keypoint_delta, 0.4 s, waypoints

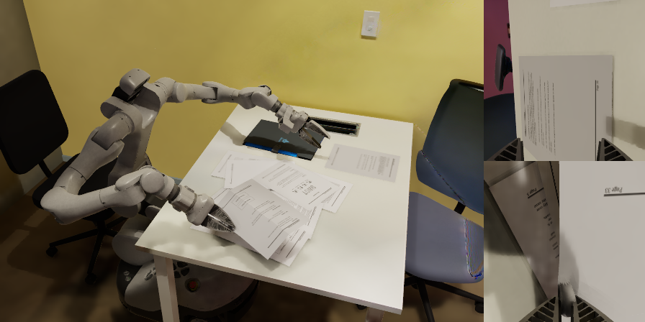R -39 1082 1186, 72 68 10, 56 -67 49, 8. L 354 1090 1749, 81 51 -28, -47 86 21, 58. Camera 1175, 0 56 83, 100 0 0

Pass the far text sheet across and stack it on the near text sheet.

R504492503505495502497505493 L500500500498504501502496499
